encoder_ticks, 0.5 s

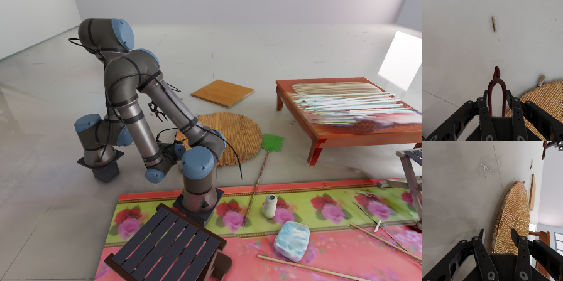R joints 8 -132 -153 6 41 12, 299 3 46, 78 1 -63, 63 1 78, 65. L joints -73 -112 -119 -41 90 -39, 518 312 113, -1 0 -100, 83 -56 -1, 47. Camera -538 -625 908, 71 37 -60, 46 -89 0
2136,542,302,2111,2512,2184,65,1220,771,697,1582,3070,1605,47

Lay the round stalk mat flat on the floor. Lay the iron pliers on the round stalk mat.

2140,662,286,2003,2513,2189,88,1220,771,697,1582,3070,1605,7
